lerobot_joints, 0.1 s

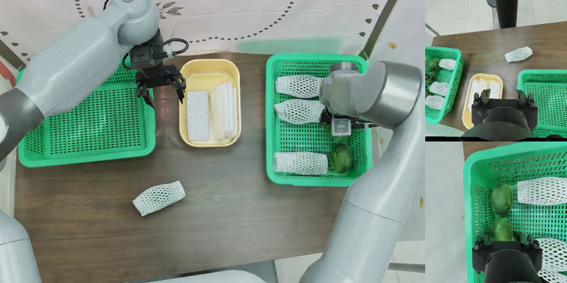R joints -131 -62 26 88 -17 21 -15, 412 -452 41, -4 -23 -97, 16 96 -23, 57. L joints -31 -78 76 -61 -21 -46 82, 487 -10 224, -34 -12 -93, 0 99 -12, 66. Camera 134 -61 1325, 22 -3 -98, -15 -99 0
{"right_j1.pos": -131.1, "right_j2.pos": -61.7, "right_j3.pos": 25.9, "right_j4.pos": 87.6, "right_j5.pos": -17.1, "right_j6.pos": 21.2, "right_j7.pos": -15.0, "right_grip.pos": 64, "left_j1.pos": -30.7, "left_j2.pos": -78.5, "left_j3.pos": 76.5, "left_j4.pos": -61.1, "left_j5.pos": -20.7, "left_j6.pos": -46.4, "left_j7.pos": 81.9, "left_grip.pos": 73}

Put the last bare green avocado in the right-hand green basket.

{"right_j1.pos": -131.2, "right_j2.pos": -61.8, "right_j3.pos": 26.0, "right_j4.pos": 87.6, "right_j5.pos": -17.0, "right_j6.pos": 21.0, "right_j7.pos": -15.0, "right_grip.pos": 52, "left_j1.pos": -30.7, "left_j2.pos": -78.5, "left_j3.pos": 76.5, "left_j4.pos": -61.1, "left_j5.pos": -20.7, "left_j6.pos": -46.4, "left_j7.pos": 81.9, "left_grip.pos": 72}
